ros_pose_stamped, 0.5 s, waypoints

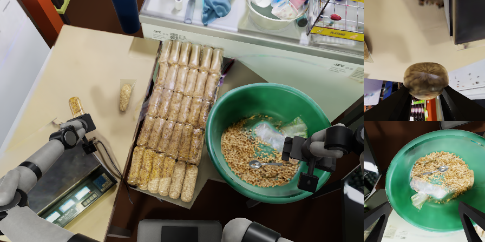R 296 -373 396, -2 -8 -100, 28 96 -8, 89. L 497 388 181, 53 27 -81, -45 90 1, 32. Camera 58 -38 1216, 40 2 -92, 3 -100 -2
right_pose: {position: {x: 0.2956, y: -0.3730, z: 0.3962}, orientation: {x: -0.141, y: -0.989, z: 0.040, w: 0.006}}
right_gripper: {position: 0.0895}
left_pose: {position: {x: 0.4975, y: 0.3878, z: 0.1806}, orientation: {x: -0.216, y: 0.926, z: 0.076, w: 0.301}}
left_gripper: {position: 0.0316}

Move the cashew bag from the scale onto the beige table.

right_pose: {position: {x: 0.2958, y: -0.3728, z: 0.3964}, orientation: {x: -0.141, y: -0.989, z: 0.040, w: 0.006}}
right_gripper: {position: 0.0893}
left_pose: {position: {x: 0.5618, y: 0.3855, z: 0.0949}, orientation: {x: -0.295, y: 0.902, z: 0.101, w: 0.299}}
left_gripper: {position: 0.0177}
